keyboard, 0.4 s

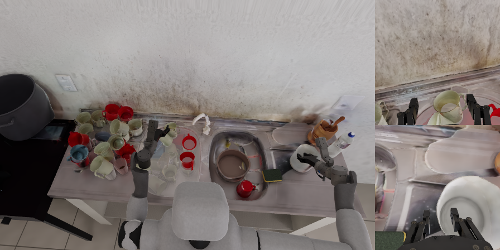R 636 1062 554, -10 66 74, 99 0 14, 32. L -128 1009 699, 22 26 94, 97 -1 -23, 72. Camera 1316, 2 82 57, 100 -2 0

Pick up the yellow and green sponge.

R> a34 r7 s21 k4 q18 l5 z11
